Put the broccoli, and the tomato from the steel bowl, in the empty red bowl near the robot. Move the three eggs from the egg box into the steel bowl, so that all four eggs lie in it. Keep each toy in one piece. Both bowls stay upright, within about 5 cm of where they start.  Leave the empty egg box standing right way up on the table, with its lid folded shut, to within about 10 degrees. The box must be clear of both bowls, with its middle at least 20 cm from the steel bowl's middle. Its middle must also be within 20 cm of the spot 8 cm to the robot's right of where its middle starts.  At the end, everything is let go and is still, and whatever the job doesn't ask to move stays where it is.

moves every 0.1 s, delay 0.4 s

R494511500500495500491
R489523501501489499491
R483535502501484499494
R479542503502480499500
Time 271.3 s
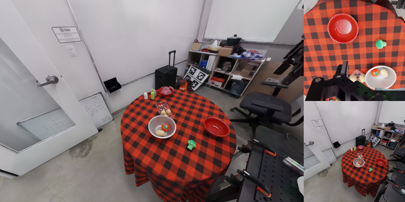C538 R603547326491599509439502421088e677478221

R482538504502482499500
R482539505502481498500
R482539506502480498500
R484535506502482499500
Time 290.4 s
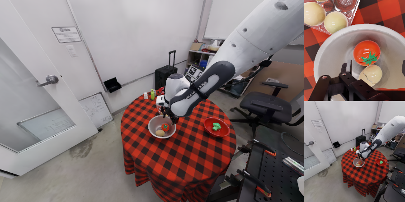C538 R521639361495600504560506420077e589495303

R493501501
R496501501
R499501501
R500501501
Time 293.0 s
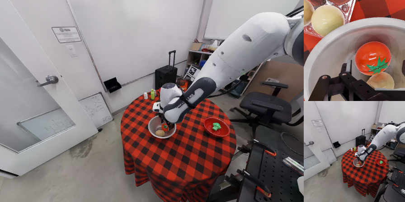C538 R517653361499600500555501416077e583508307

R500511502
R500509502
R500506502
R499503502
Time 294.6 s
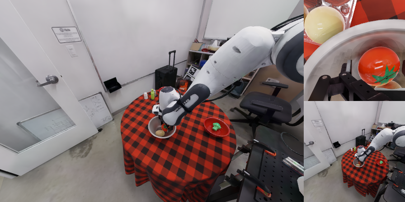C538 R517659361500600500552500415077e581513308

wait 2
R499500500500500500460
R499500500500500500460
R499500500500500500460
R499500500500500500460
R500501500500500500460
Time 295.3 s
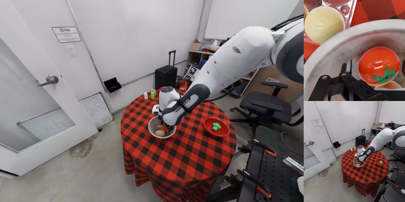C538 R517659362501600500552500415075e581513308

R500501499500500500460
R500501499500500500460
hold
hold
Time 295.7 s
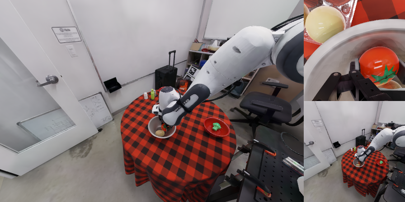C538 R517659362500600500552500415055e581513308

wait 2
R500488500500500501490
R500475500501500502490
R501453500502500503490
R503432499503500504490
R524428494503500504490
R546432489503500504490
R561452486502500502490
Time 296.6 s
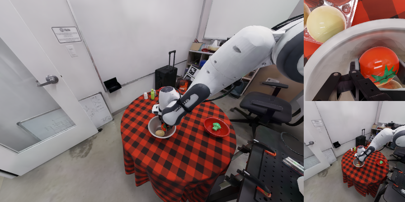C538 R516657362500600501552501414055e582510307

R568470485
R567482485
R549487488501497500490
R546489489501496500490
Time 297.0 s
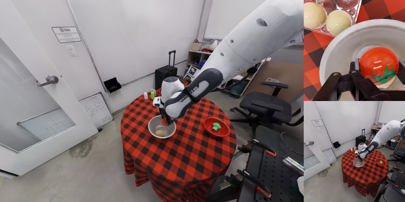C538 R519642363496600504550505414055e586500305

R546488490501496500490
R551488490501495501490
R542488493501496501490
R543487493501496501490
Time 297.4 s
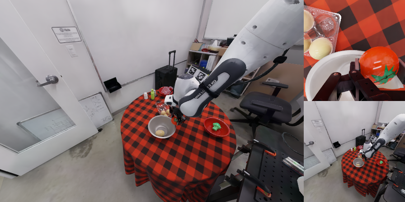C538 R536640360497600504548505412055e594490303

R544487491501496501490
R549488490502495500490
R539488491502495501490
R541487491501495501490
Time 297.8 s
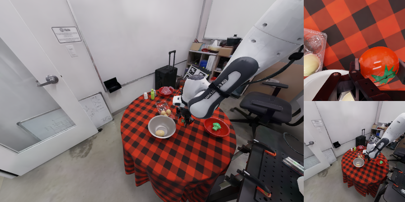C538 R547640358497600504548505412055e598487304

R543487491501495501490
R548488491501496500490
R538488492501496501490
R539488491501496501490
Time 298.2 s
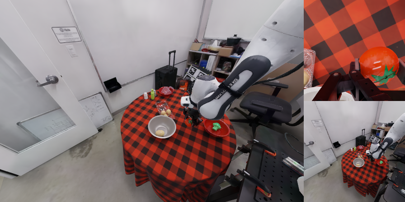C538 R558641357497600504548505412055e602484304

R541488491501495501490
R547488490501495501490
R536488492502495501490
R538490492502495501490
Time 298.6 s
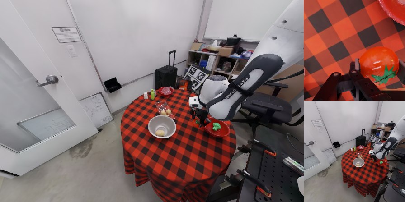C538 R570641355498600504548504412055e607481305

R539492491501495501490
R546494491501496500490
R536493493501496500490
R528502494500496500490
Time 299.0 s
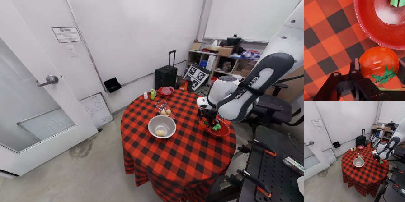C538 R582642354499600504548504412055e611480306

R518509495500495500490
R514515496500495501490
R512519498499495501490
R510517499499496501490
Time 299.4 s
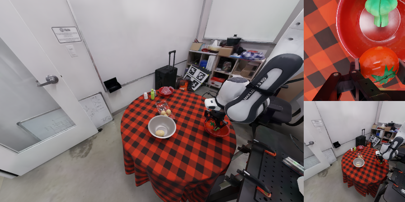C538 R594643351500600503548503412055e615480308

R505515501499496501490
R500512503500496501490
R496510503500495501490
R496509503500495501490
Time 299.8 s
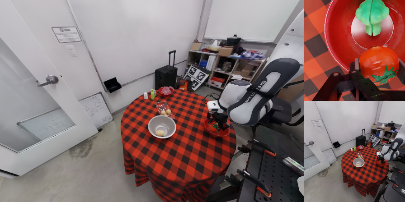C538 R597647350501600501548501412055e616482310

R496508503500495501490
R496508502500496501490
R496508502500496502490
R496505502501496502490
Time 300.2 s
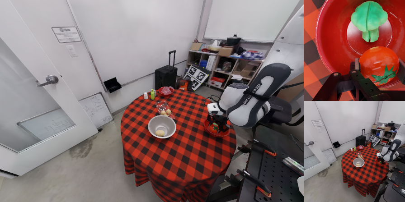C538 R599652350501600500548499412055e615485314

R496502502501496502490
R496500502501496502490
R496498502501496502490
R496497503501496502490
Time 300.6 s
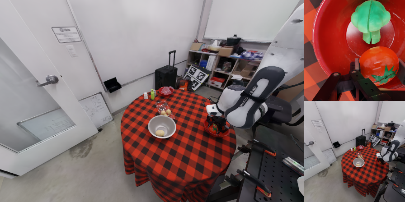C538 R599655350502600499549498413055e614487315

R496497502501496502490
R498498502500497501490
R499498501
R500498501
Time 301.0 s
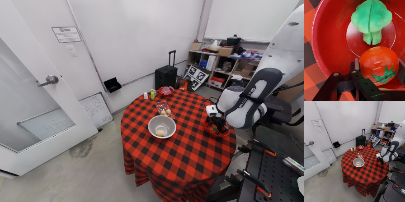C538 R599656350502600500549499413055e614488316

hold
hold
hold
hold
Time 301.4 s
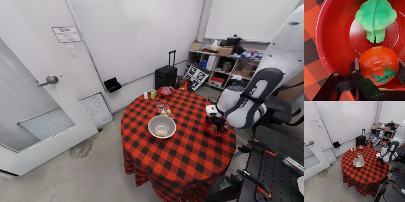C538 R598655350501600500551500414055e614488317

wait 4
R501498499500500500514
R501498499500500500514
R501499499500500500514
R501499498500500500507
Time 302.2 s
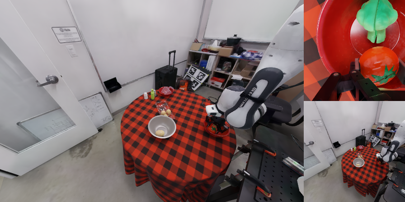C538 R598655350500600500552500414055e614488317

R501499498
R501500498
R501500498
hold
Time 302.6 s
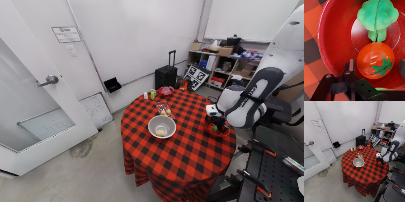C538 R598655351500600500552500414070e614488317

hold
hold
hold
hold
